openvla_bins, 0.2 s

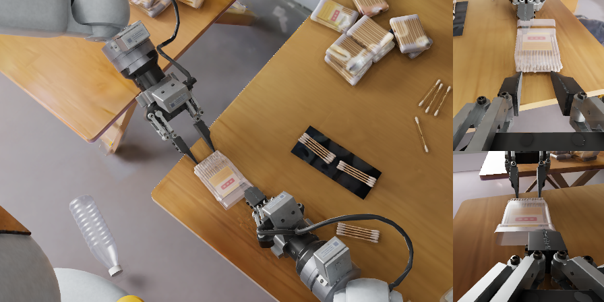R 27 59 1022, -59 -58 56, 79 -57 24, 2. L -42 3 1045, 56 81 19, -77 59 -25, 36. Camera 974, 0 -38 -92

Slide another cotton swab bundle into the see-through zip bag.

135 136 123 128 128 128 2 128 128 128 128 128 128 94
